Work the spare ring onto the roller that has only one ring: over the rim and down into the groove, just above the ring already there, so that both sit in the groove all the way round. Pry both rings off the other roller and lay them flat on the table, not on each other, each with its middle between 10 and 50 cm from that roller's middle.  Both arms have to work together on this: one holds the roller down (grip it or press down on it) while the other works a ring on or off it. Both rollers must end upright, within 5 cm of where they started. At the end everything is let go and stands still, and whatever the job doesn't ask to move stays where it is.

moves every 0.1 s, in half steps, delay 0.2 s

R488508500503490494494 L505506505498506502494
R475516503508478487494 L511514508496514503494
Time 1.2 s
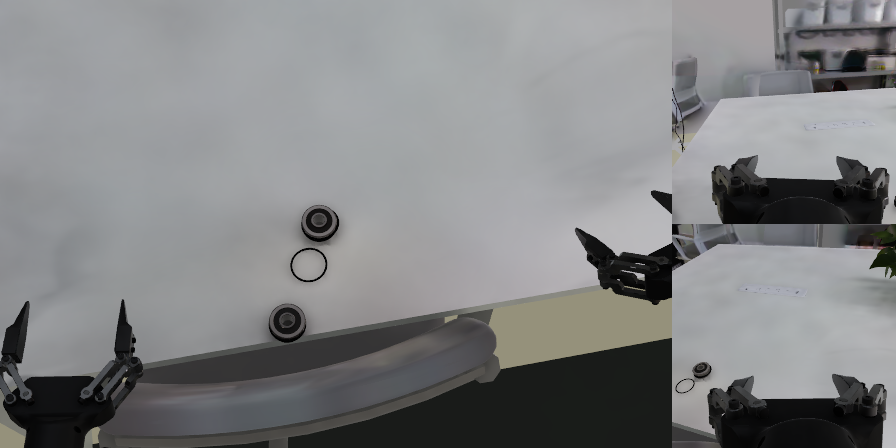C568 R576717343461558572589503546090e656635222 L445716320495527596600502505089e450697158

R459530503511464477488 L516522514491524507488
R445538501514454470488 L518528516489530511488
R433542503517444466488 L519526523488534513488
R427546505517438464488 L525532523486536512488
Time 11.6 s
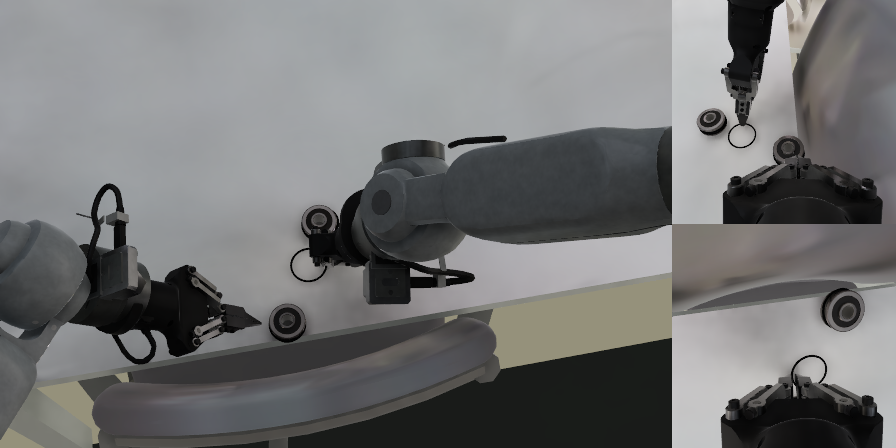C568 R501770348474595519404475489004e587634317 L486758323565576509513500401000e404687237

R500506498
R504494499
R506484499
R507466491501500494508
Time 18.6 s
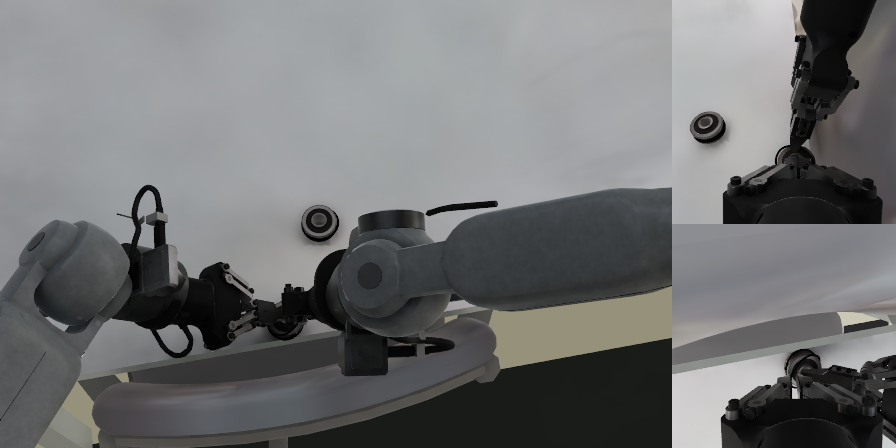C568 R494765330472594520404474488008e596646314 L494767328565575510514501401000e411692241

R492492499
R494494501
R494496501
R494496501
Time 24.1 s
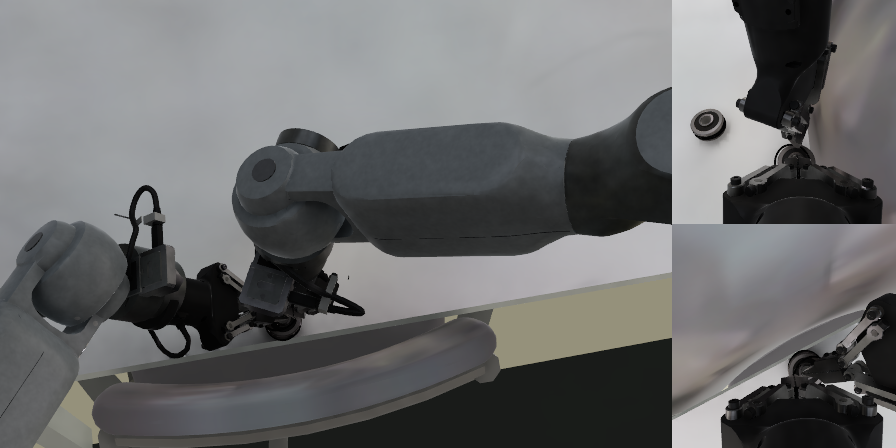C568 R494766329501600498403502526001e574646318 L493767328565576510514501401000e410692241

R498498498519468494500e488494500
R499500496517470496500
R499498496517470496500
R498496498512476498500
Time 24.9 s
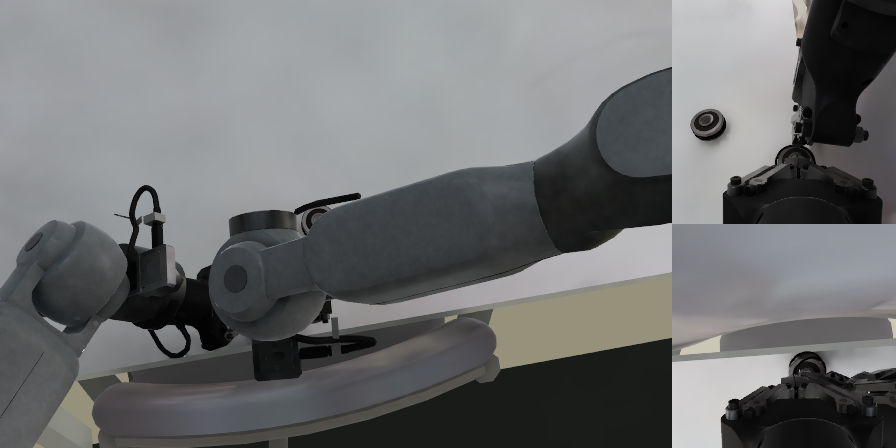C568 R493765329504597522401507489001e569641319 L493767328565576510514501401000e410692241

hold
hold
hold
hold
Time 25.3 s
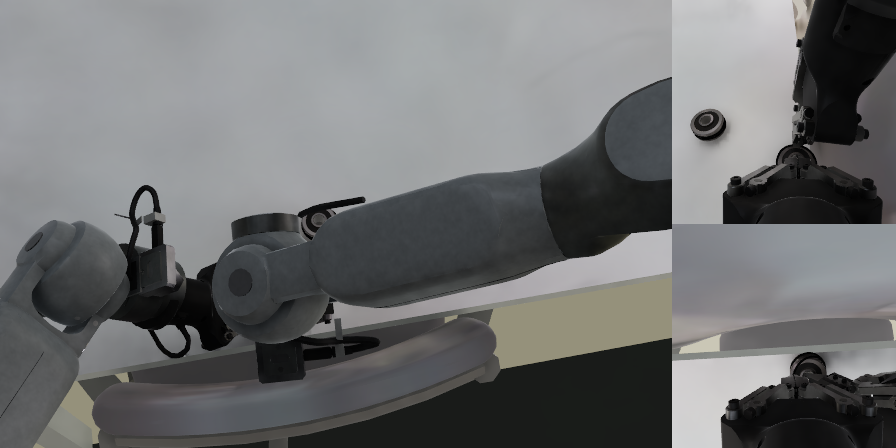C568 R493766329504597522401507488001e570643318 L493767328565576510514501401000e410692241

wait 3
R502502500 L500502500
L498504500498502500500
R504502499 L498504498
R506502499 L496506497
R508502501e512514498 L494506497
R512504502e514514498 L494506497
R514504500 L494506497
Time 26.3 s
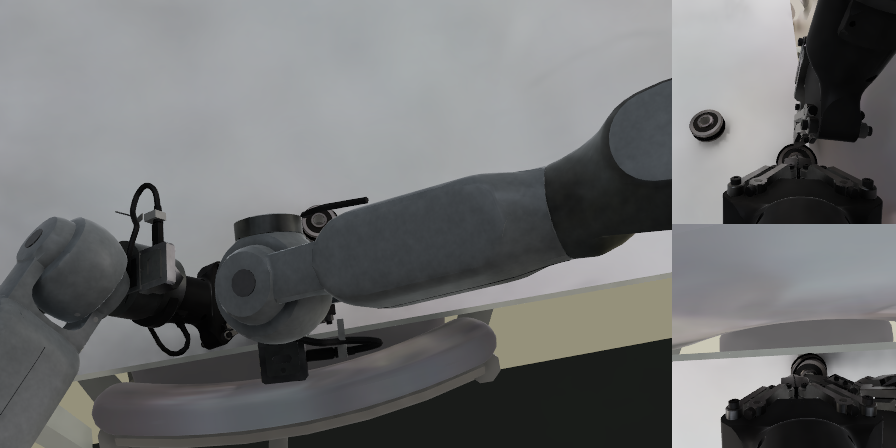C568 R494766329504597522401506488001e571644318 L493767328565575509513500401000e411692242

R518504502 L494506497
R520504503 L494506497
R522504505 L492506497
R520504505 L492506497
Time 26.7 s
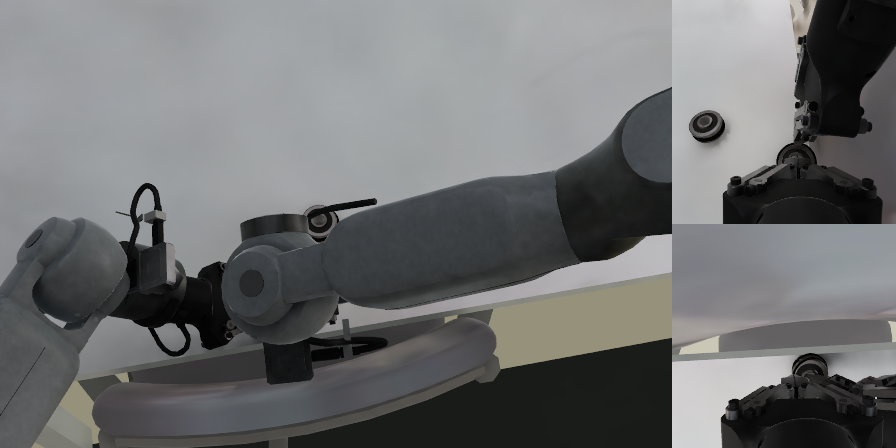C568 R494766329502598522401505488001e573645318 L494767328565575509513500401000e411692242

R518504504 L492506497
R518504504 L490506497
R518504504 L490506497
R516504504 L490506499
R516504504 L490508499
R516504504 L490508499
R514504504 L490506499
R514504504 L490506499
R514504504 L490508499
R514504504 L490508499
R514504504 L490506499
R514504504 L490506499
R514504504 L490508499
R518504504 L490508499
R520504505 L490506499
R520506505 L488508498
R516506504 L486508498
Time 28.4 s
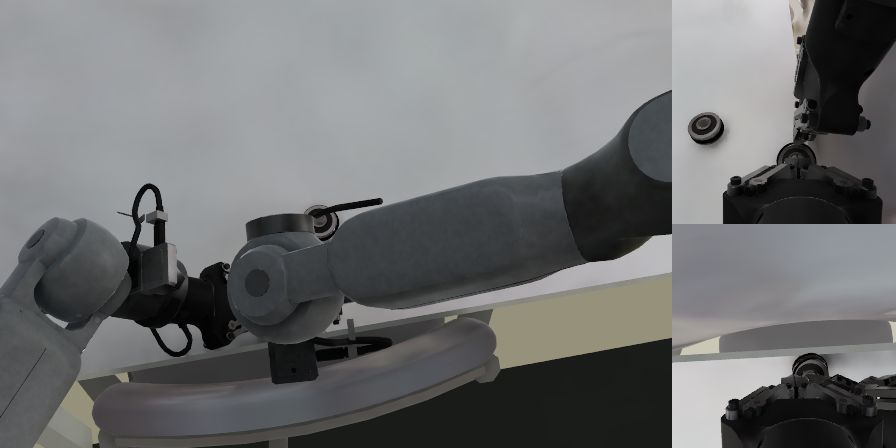C568 R495766329502598522401505488001e574645318 L494767327566575509512501401000e411692242

R516510504 L486508498
R516512504 L486508498
R516512504 L486508498
R516508504 L486508498
R516508504 L486508498
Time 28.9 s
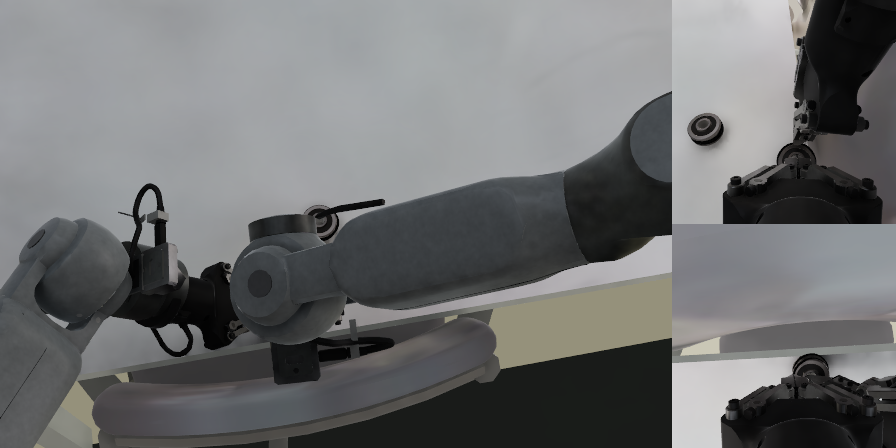C568 R496766329502598522401505487001e575645318 L495767327566575509512501401000e411692242

R514508504e504510499 L486508498
R514508504 L486508498
R514508504 L486508498
R514508504 L486508498
R514508504 L486508498
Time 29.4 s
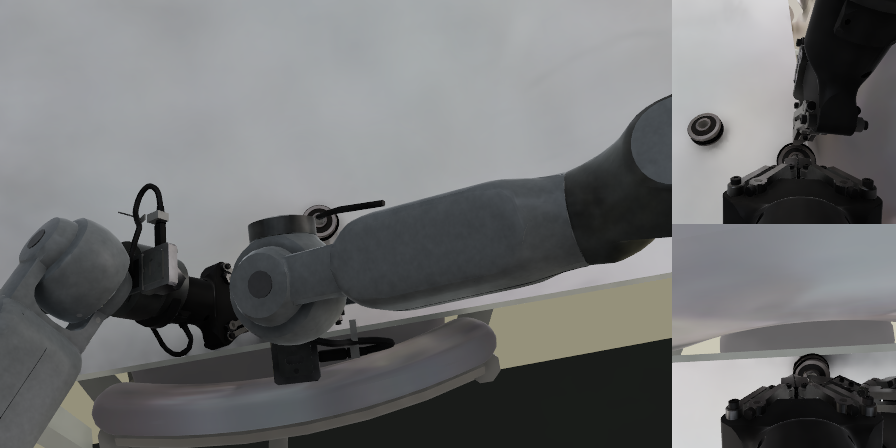C568 R496766329502597522401505487001e575646318 L495767327566575509512501401000e411692242

R514508504 L486508498
R514506504 L486508498
R514506504 L486508498
R514508504 L486508498
R514508504 L486508498
R516504504 L486508498
R520502505 L486508498
R522502505 L486508500
R522502505 L486508500
R520504505 L484510500
R518506504 L482510500
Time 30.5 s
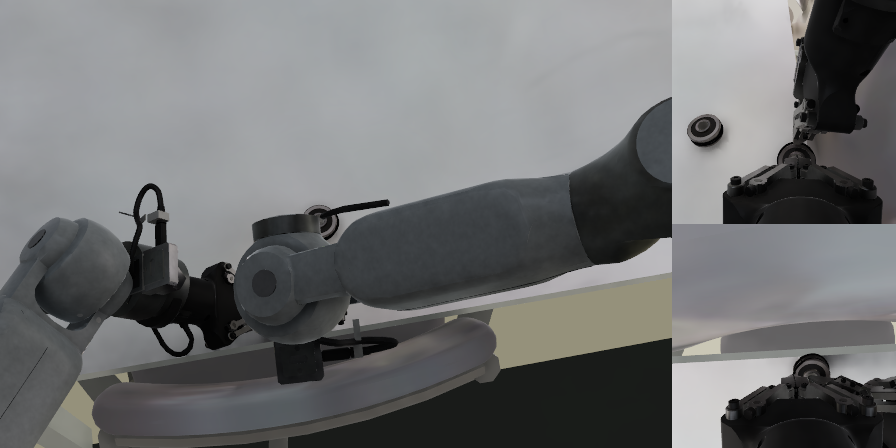C568 R496766329502598522401505487001e576646318 L495767327566575508512501401000e411692242

R516508504 L482510500
R516510504 L482510500
R516510504 L482510500
R516510504 L482510500
R516508504 L482510500
R516508504 L482510500
R516508504 L482510500
R516508504 L482510500
R516508504 L482510500
R516508504 L482510500
R516508504 L482510500
R516508504 L482510500
R516508504 L482510500
R516508504 L482510500
R516508504 L482510500
R515506506500502500500 L482512502
R515504508499502504500 L482516502
R515504508498502512500 L480518501
R513504508499502520500 L478518501
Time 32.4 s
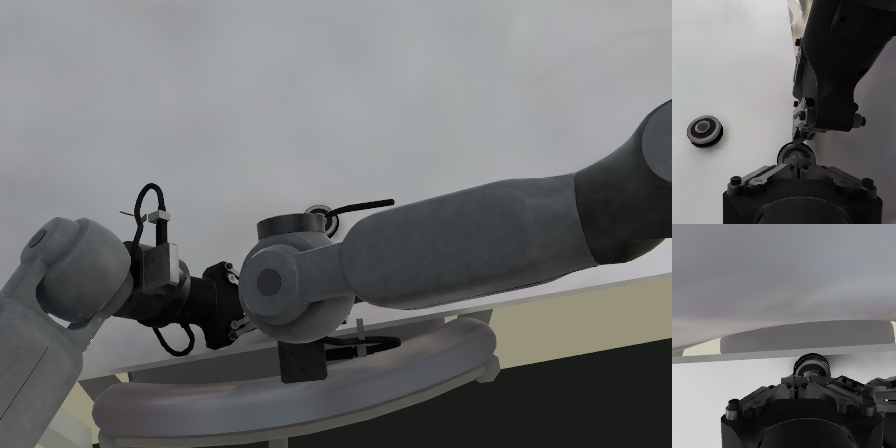C568 R497766329501598522401504487001e578646317 L495767327566574508512501401000e411692242

R515504506499504522500 L476518501497496506500
R516506504497504522500 L474518499497496506500
R516506504496502516500 L474518499
R516508504498502514500 L474518499
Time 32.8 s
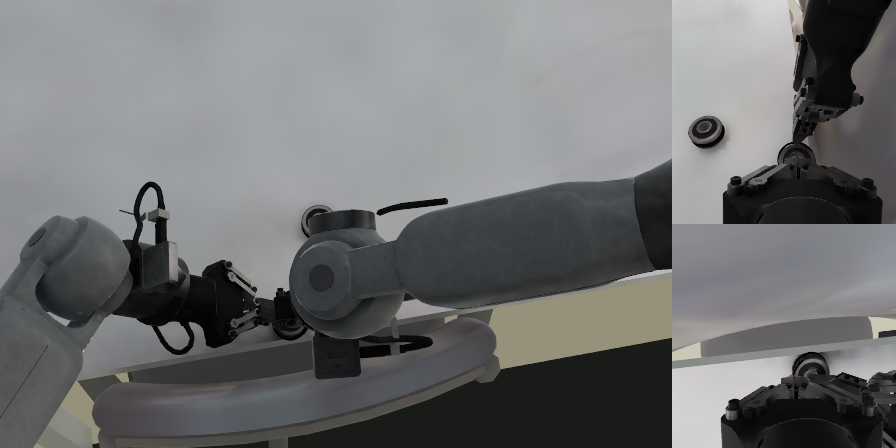C568 R497766330486597521401488487001e588646316 L495767328566574508512501401000e411692243

R516510504499502510500 L474518499
R516512504499504506500 L474518499
R516510504 L474518499
R516510504 L474518499
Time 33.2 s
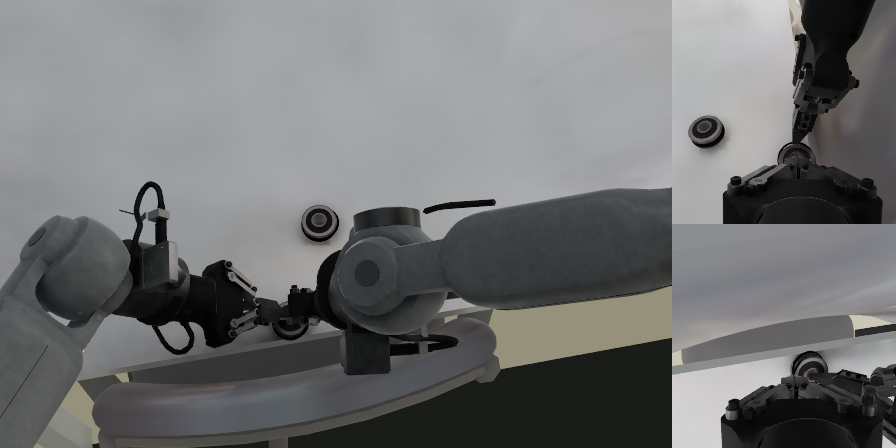C568 R497766330475595519403477488001e596647313 L495767328566574508512501401000e411692243

R514510504 L474518499
R514510504 L474518499
R514510504 L474518499
R514510504 L474518499
R514510504 L474518499
R514508504 L474518499
R514508504 L474518499
R514510504 L474518499
R514508504 L474518499
R514508504 L474518499
R514508504 L474518499
R514510504500502500500 L474518499
R514512504500502502500 L474518499
R512512504499502506500 L474518497
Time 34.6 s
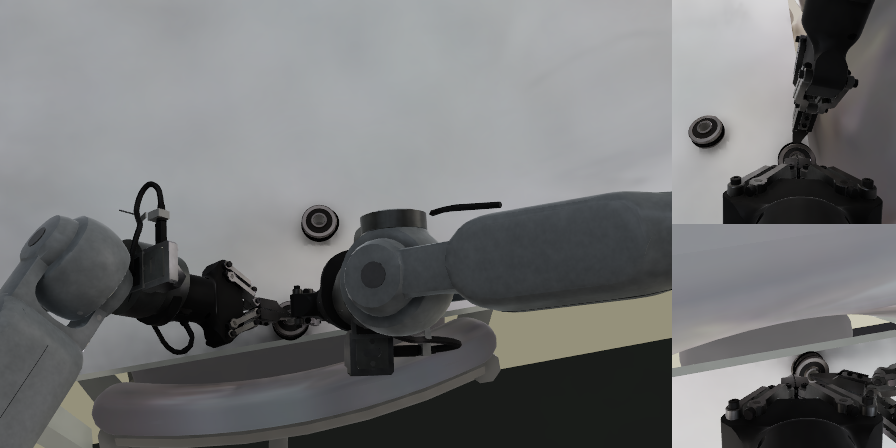C568 R497767330474595519404476488001e598647313 L495767328566574508512501401000e411692243

R510510501497500510500 L474518497
R508508501494500517500 L480516497
R506506501491500521500 L486514498
R508504501494500515500 L488512496
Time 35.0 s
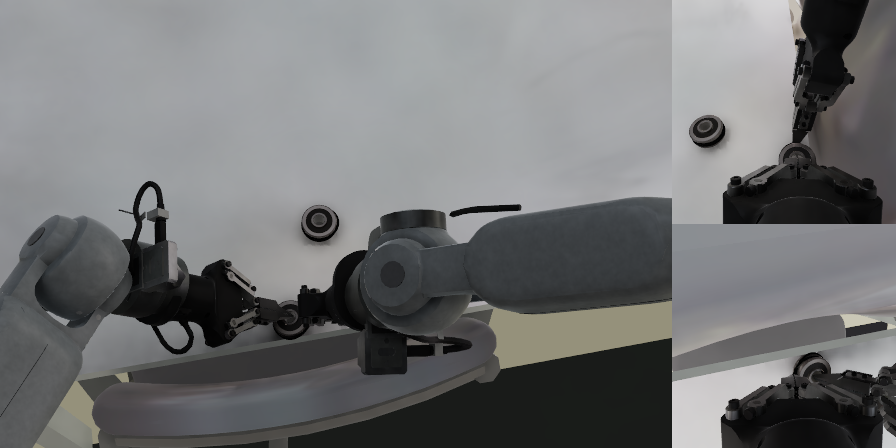C568 R497768330467593518406469488001e601648311 L495767328566574508512501401000e411692243

R506502501492498517500 L492510497
R500500500485496524500 L496508499
R502500502488498517500 L498508500
R501500504497500506500 L496508497
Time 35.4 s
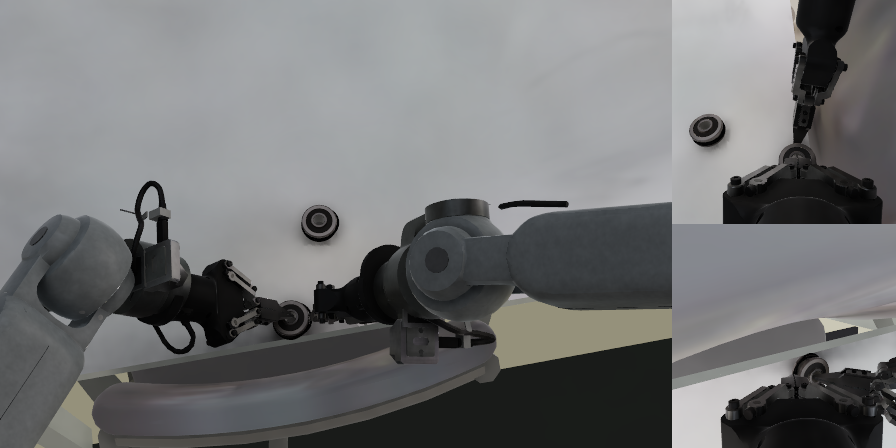C568 R497768329454588511412455489001e608649308 L495767328565575509513500401000e411692243

L492508499
L492508499
L492508499
L492508499
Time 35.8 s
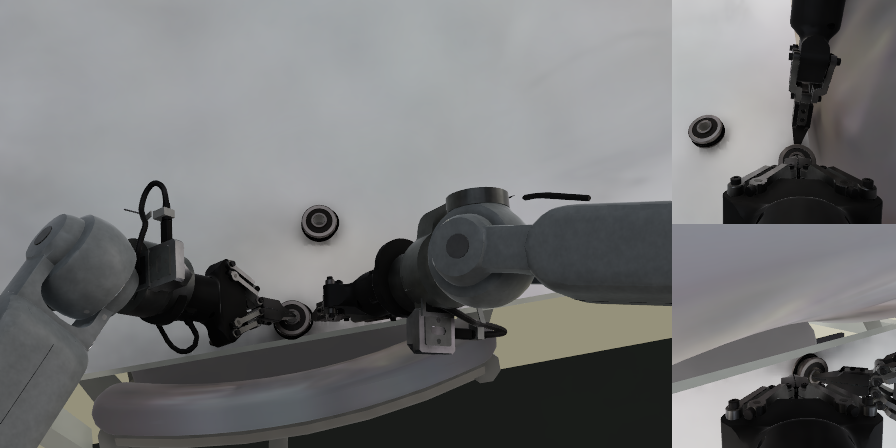C568 R497768329449586507414450490001e611650306 L496767328565575509513500401000e412692243

L492508499
L492508499
L492508499
L492508499
L492508499
L492508499
L492508499
L492508499
R500498502498500502500 L492508499
R502496500497500504500 L492508499
R502496500497500506507 L492508499
R502498500497500504507 L492508499
R502498500497498504506 L496502499
R498498498497498506500 L500500500
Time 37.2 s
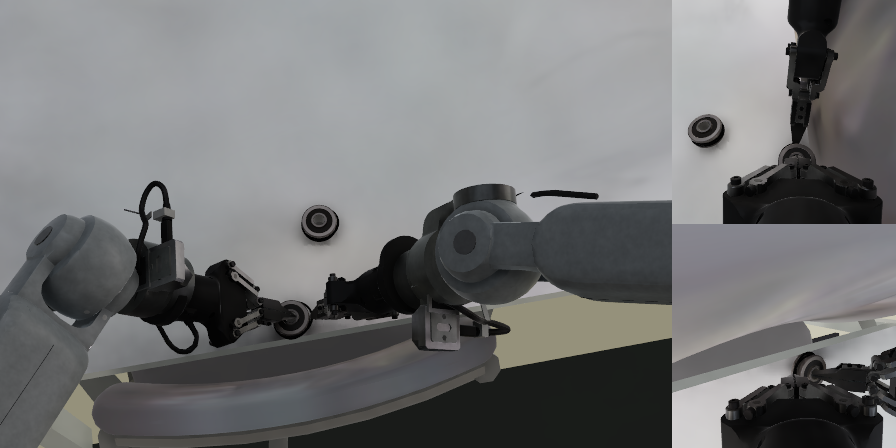C568 R497767330447585506415448490003e612650305 L496767328565576509513500401000e412692243

R501496496492496511500 L498496500
R503494492490494517500 L498492500
R514492502492498511500 L498486500
R516488500495500505500 L498480502
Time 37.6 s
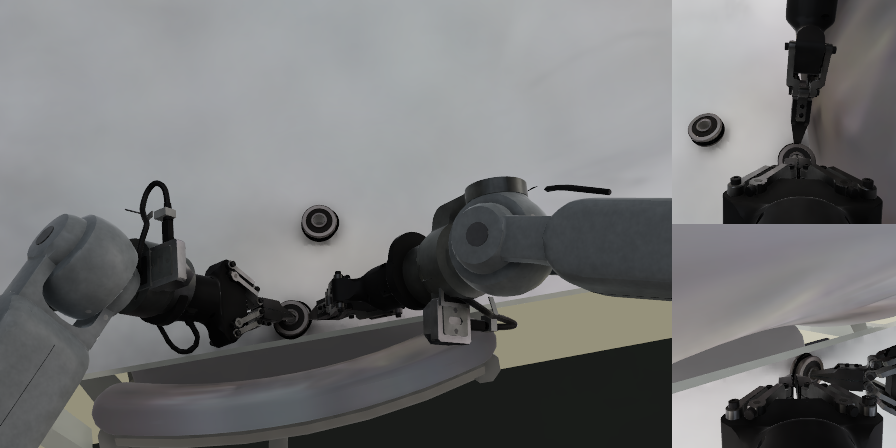C568 R497766329441581502419442490006e614650304 L495767328564576509514500401000e412692243

R514482500 L497472504
R516478500 L495468505
R506484497 L493468507503502496525
R499490496 L491474505503502496525
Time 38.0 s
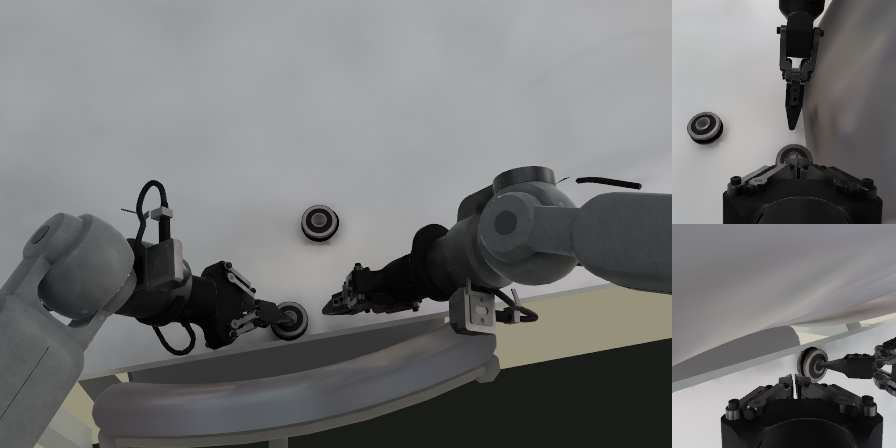C568 R502764330439579500421439492006e617649302 L494766327563577508514499401000e410691242

R493494491 L491478505502500498519
R493496493 L493478505502500498505
R495496493 L493476505
R495496493 L491476507
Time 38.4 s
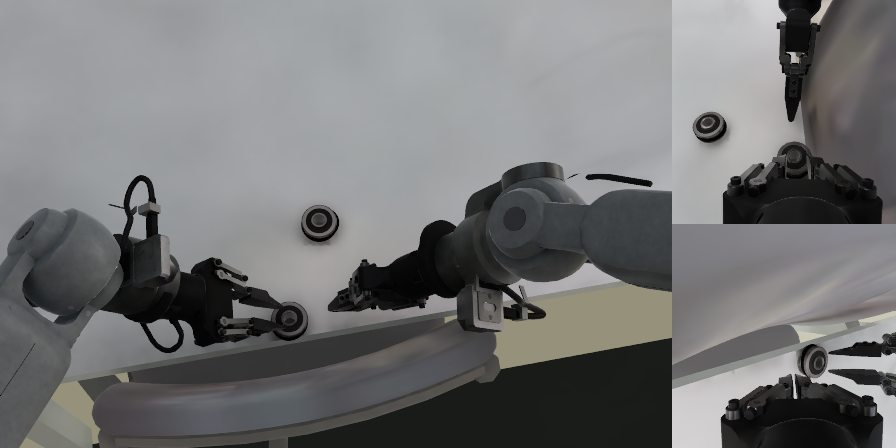C568 R503763331439579501421439492006e618648302 L492763327564577507513499401024e409690242

R495496495 L497480506
R497498496 L503484506
R496500497 L503488504
L503488506
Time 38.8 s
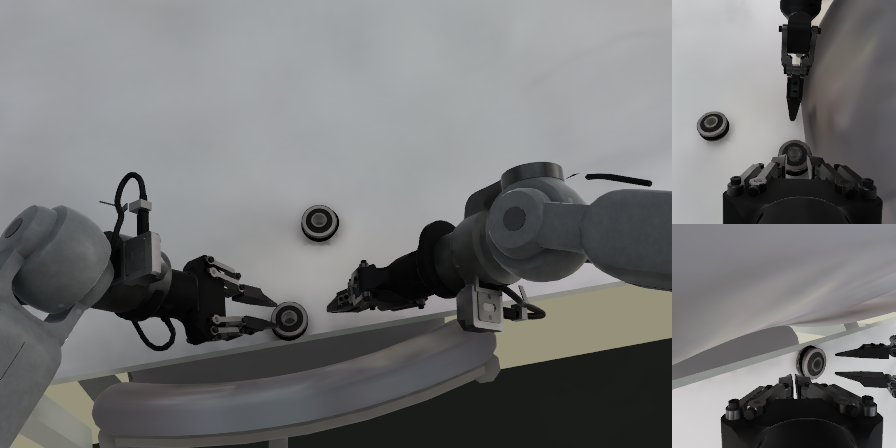C568 R502763330438579500422439492006e618648302 L490761327564577507513499401025e408689241

L503488506
L503488506
L503490504
L502494502
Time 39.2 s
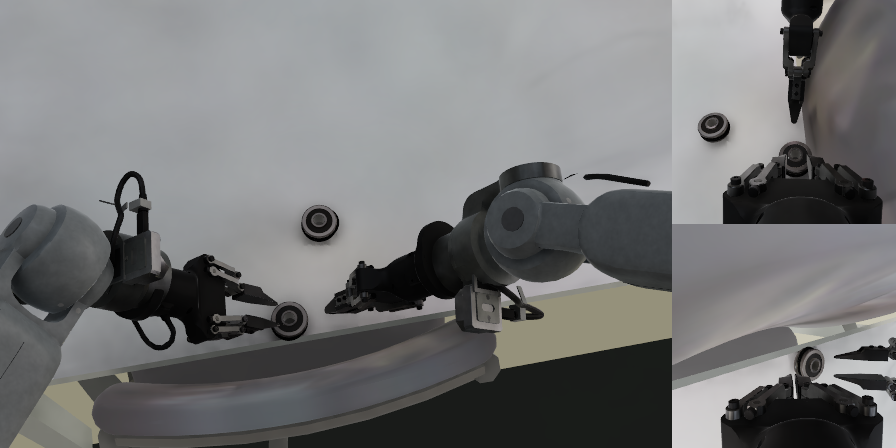C568 R502763330438579500422438491006e618648302 L491761327564576508513499401025e408689241

hold
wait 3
R508498529505502491500 L502498529
R515496558511504481500 L505494557
R505488553510502487500 L506496547
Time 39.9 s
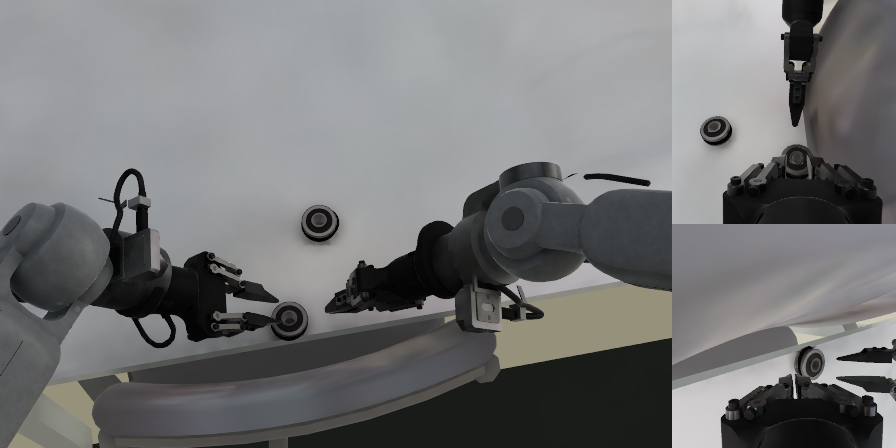C568 R503763331439580500421440491006e618648302 L491760328565576508513500401025e408689243

R501486553509502489500 L502500545
R512492564511504481500 L503502557
R505490551508502487500 L506496547
R499488550509502489500 L502500545
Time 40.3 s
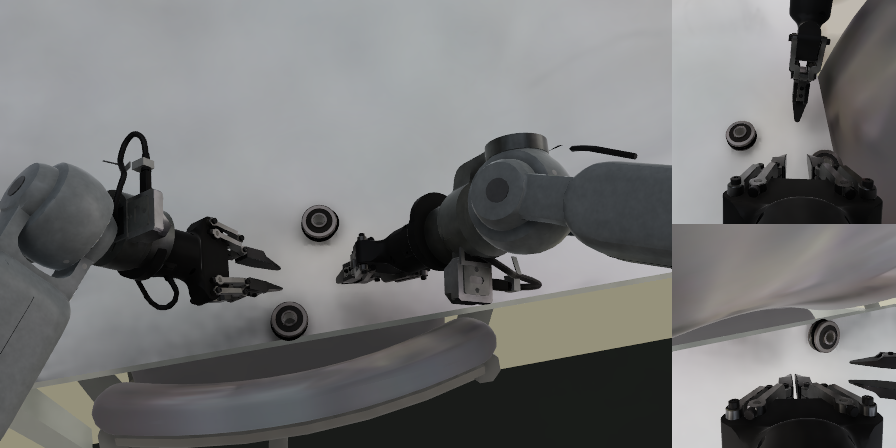C568 R506763341450586506414450490006e615646305 L491758339565576508513500401025e412688251

R509494554510504485500 L504504547
R505490553510504487500 L508498549
R502492545508502489500 L503502539
R500494532505502493500 L501506526
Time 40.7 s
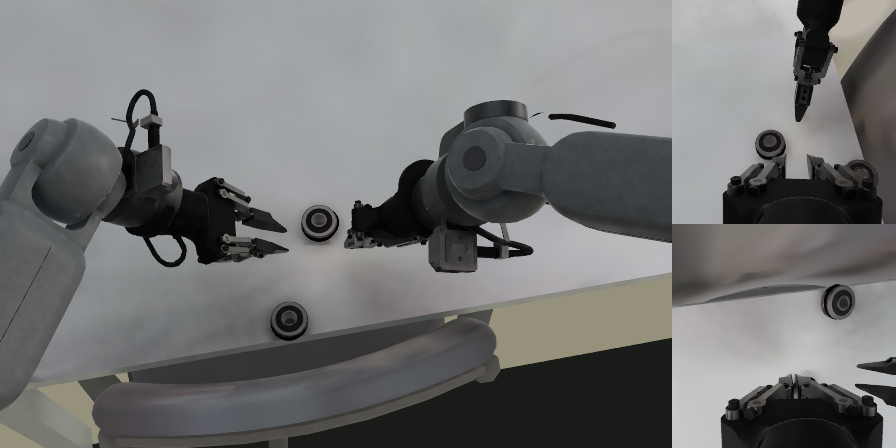C568 R508762351459590513409460489006e610643308 L493757349565576508513500401025e418686259

R499496526505500495500 L505504521
R501496522505500495500 L506504517
R503496521503502494500 L508504515
R502498518503502494500 L506504513
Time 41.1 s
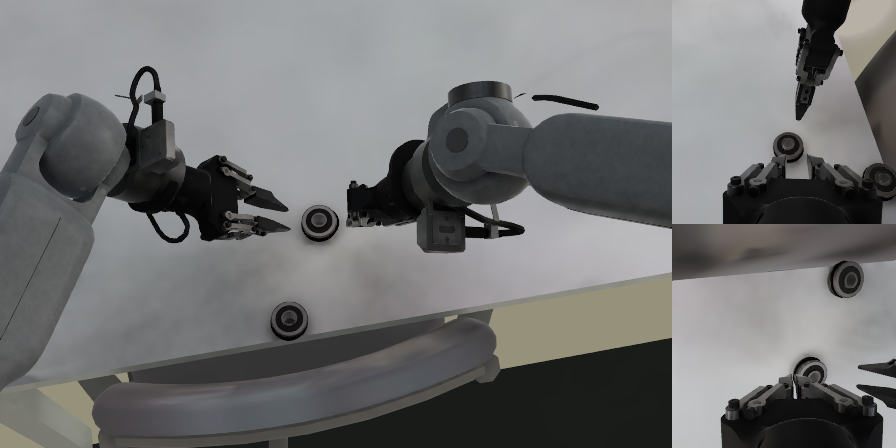C568 R508762357464592516407465489006e606642310 L493757355565576508513500401025e422685265

R500498516 L505504511
R495502509 L507506505
R495508505e487496506 L510512501
R494508501e487496506 L510512499
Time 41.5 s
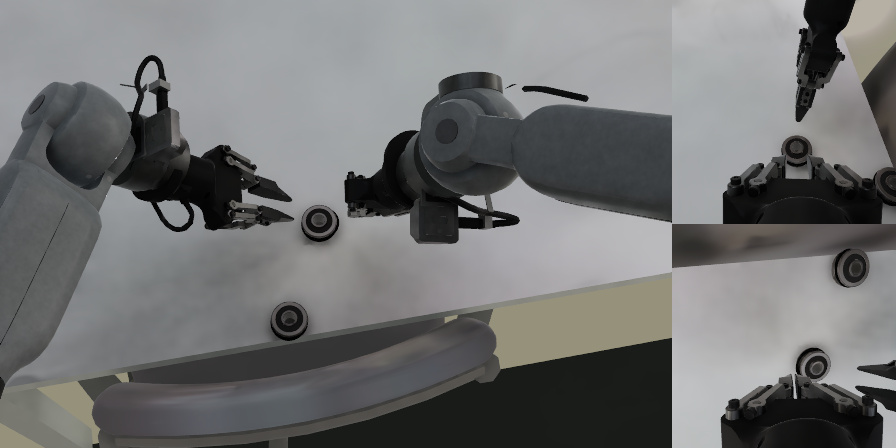C568 R508762360467593517406468490006e604642311 L494757358565576508513500401025e424684267

L506508499e497494504
R497498504 L502506498e494494501
R499498504 L496504499
R499498504 L496504499
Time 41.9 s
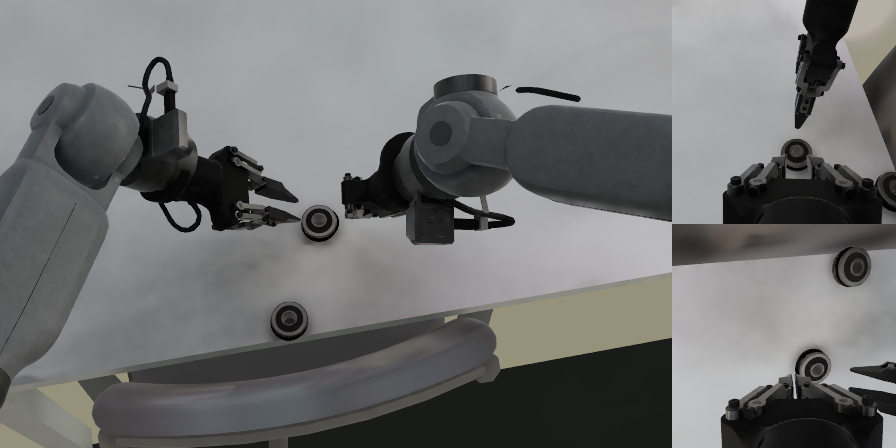C568 R508763360467593517406469489006e602642312 L496758358565576508513500401025e425684268

hold
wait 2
R498500502 L522514501
R494502499 L542526503
R492506499 L549530498
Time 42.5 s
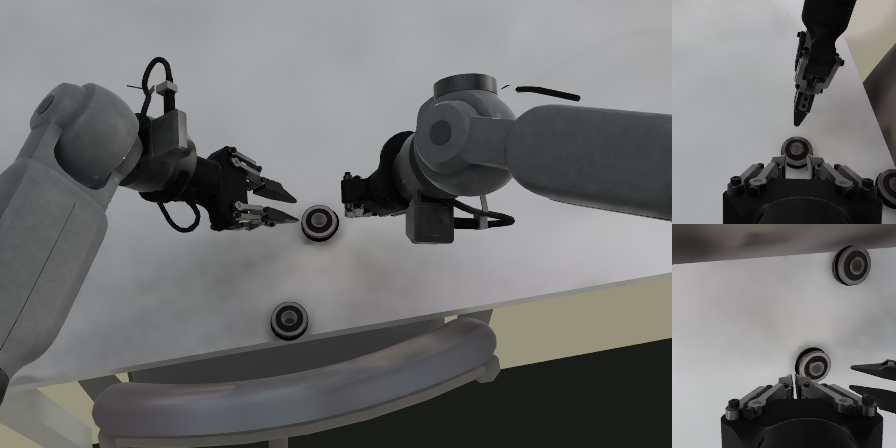C568 R507763360467593518406469489006e602642312 L495759358564576509513500401025e426684268

R494510497 L534528498
R496510497 L516522500
R496510497 L512518500
R496512497 L506514499
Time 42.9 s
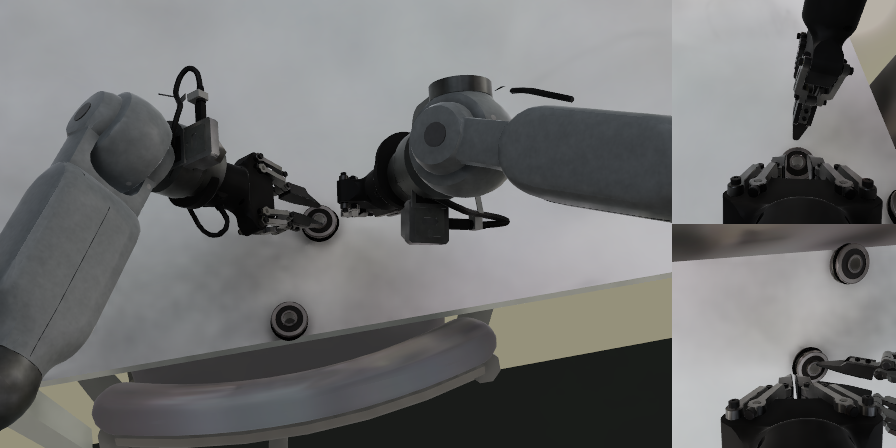C568 R506764360467593518406468489006e601642312 L502764359565576508513500401025e430685270

R498514498 L503510496
R496514497 L497514492
R494512497 L490522487
R495514495 L489520489
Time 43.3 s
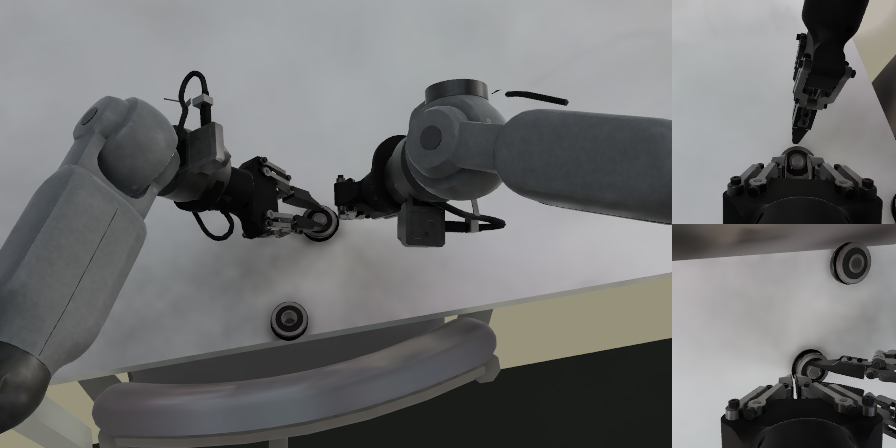C568 R505766361467593518406468490006e600643312 L503766359565576508513500401025e432686270

R497514496 L489520489
R497514496 L491520489
R498512498 L491520489
R499508496500500500495 L491520489e492496499
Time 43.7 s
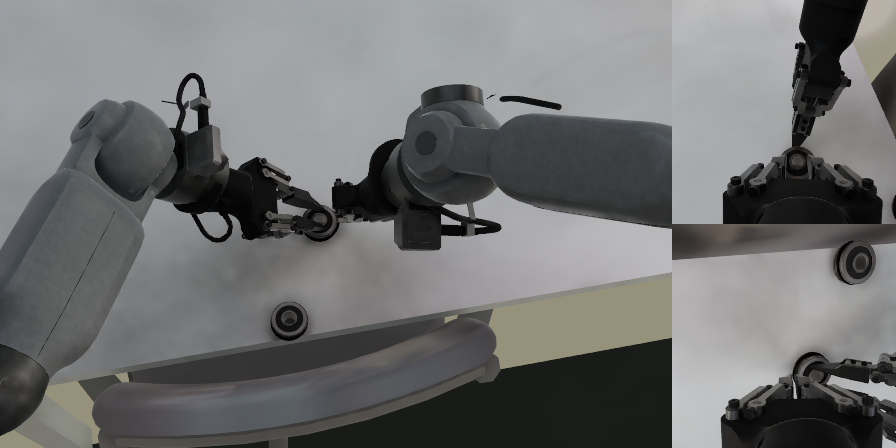C568 R505768360467593518406469490006e599645313 L503766359566575509512501401025e432686270

R499504496500500498495 L491520489e492496499
R499502496 L489520489
R499502496 L489520489
R499502496 L489520489
